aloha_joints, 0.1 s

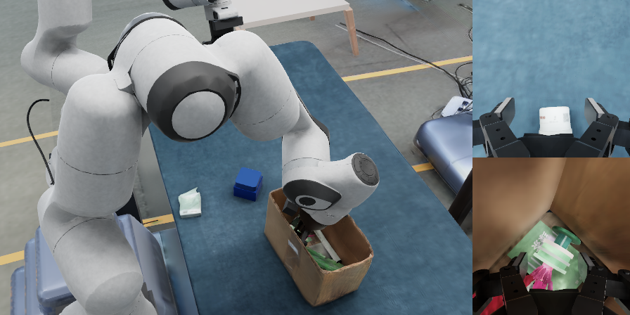R joints 17 19 -11 -136 31 137 153, 436 -158 38, -24 27 -93, 62 78 6, 55. L joints 44 17 -11 -126 -24 127 89, 456 461 112, 3 -42 -91, -100 -9 1, 75. Camera 111 -695 965, 21 65 -73, 95 -31 0
[0.766, 0.288, -0.196, -2.200, -0.414, 2.217, 1.556, 0.88, 0.300, 0.336, -0.186, -2.365, 0.547, 2.397, 2.672, 0.65]

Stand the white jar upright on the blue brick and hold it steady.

[0.766, 0.288, -0.195, -2.200, -0.414, 2.217, 1.556, 0.89, 0.299, 0.335, -0.186, -2.369, 0.547, 2.396, 2.672, 0.65]
